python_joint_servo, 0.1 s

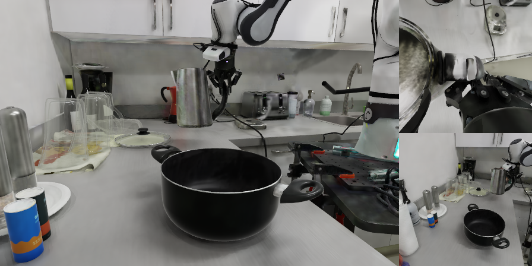R joints -25 4 -1 -137 -46 144 -90, 448 -285 222, -3 -46 -88, -98 -17 13, 24. Camera 427 687 282, 13 -96 -23, -99 -13 0
arm.servo_j([-0.428, 0.074, -0.017, -2.387, -0.801, 2.505, -1.571])
arm.gripper.move(0.024)

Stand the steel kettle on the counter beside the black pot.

arm.servo_j([-0.392, -0.035, 0.014, -2.526, -0.886, 2.554, -1.505])
arm.gripper.move(0.000)
